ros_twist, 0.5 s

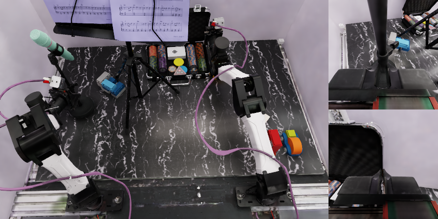R 736 -169 139, 97 14 20, 14 -99 2, 5. L 422 415 87, 90 -36 -25, -35 -93 9, 15. Camera -176 22 945, 51 2 -86, -2 -100 -4

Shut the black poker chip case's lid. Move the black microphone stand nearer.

right_twist: {linear: {x: -0.024, y: -0.001, z: -0.004}, angular: {x: 0.00, y: 0.05, z: 0.00}}
right_gripper: {position: 0.000}
left_twist: {linear: {x: -0.004, y: 0.005, z: -0.008}, angular: {x: -0.02, y: 0.04, z: 0.02}}
left_gripper: {position: 0.000}
